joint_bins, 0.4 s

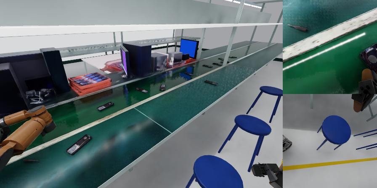R joints 81 -102 59 86 -109 -113 -69, 445 -555 29, 56 -1 -83, 2 100 0, 150, tips -94 -46 167, -184 -207 116, -161 -231 111, -38 -91 42, -19 -109 35. L joints -123 -59 -100 46 -129 111 -75, 562 786 25, -12 -10 -99, -86 51 5, 72, tips -95 69 153, -120 144 151, -93 162 152, -37 90 43, -18 109 35. Torso joints 375. Base. Camera 86 0 600, 89 0 -47, 0 -100 -1

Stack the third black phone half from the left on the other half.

128 128 128 128 128 128 128 255 128 128 128 128 128 128 128 128 128 128 128 128 128 128 128 129 127 128 127 128 127 126 120 128 128 128 128 128 128 128 128 128 128 128 128 128 128 128 128 128 128 128
